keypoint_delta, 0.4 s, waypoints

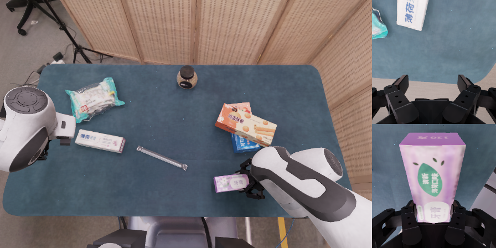R 205 760 58, -45 89 -7, 12 -2 -99, 47. L -477 656 180, -46 89 -3, 10 2 -99, 78. Camera 838, 0 94 35, 100 0 0

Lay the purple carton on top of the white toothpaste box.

R384470539498496487493498521 L410499450530497470481501469
